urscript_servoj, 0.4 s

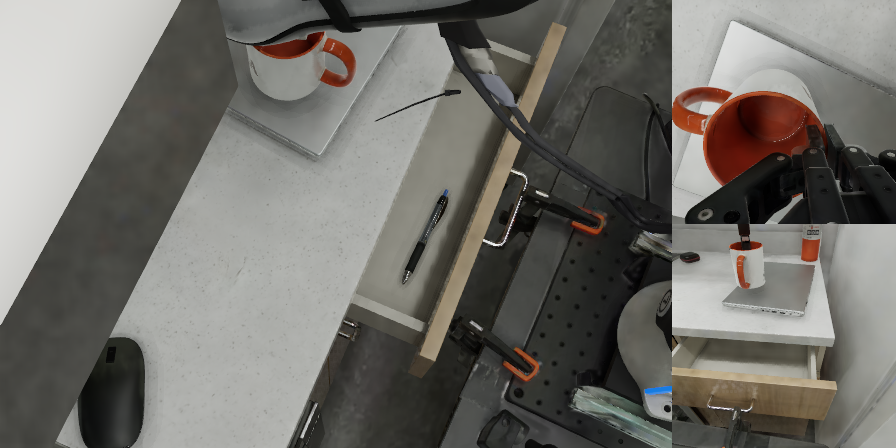R joints -18 6 14 -118 -2 123 65, 566 -47 319, 0 0 -100, 93 36 0, 5. Camera 294 311 1058, 13 -27 -95, -90 -43 0
servoj([-0.3162, 0.1092, 0.2420, -2.0563, -0.0344, 2.1511, 1.1386])
rq_move(241)

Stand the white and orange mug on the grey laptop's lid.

servoj([-0.3210, 0.1570, 0.2334, -2.0511, -0.0562, 2.1983, 1.1026])
rq_move(254)
